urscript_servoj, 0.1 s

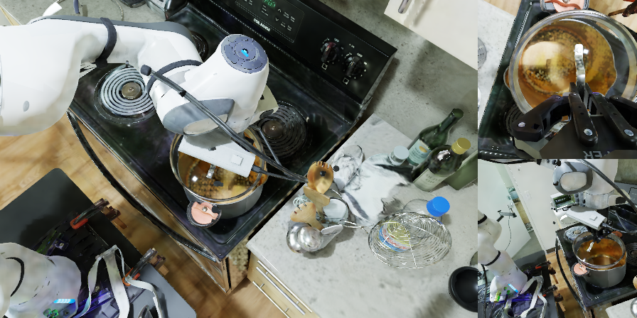R joints -15 0 -3 -130 9 124 -46, 473 -129 212, -5 16 -99, -36 92 16, 13. Camera 208 -416 936, 34 29 -89, 66 -75 1
servoj([-0.2622, -0.0076, -0.0610, -2.2714, 0.1563, 2.1630, -0.8069])
rq_move(216)

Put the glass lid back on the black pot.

servoj([-0.2644, 0.0351, -0.0631, -2.2413, 0.1578, 2.1597, -0.8086])
rq_move(254)
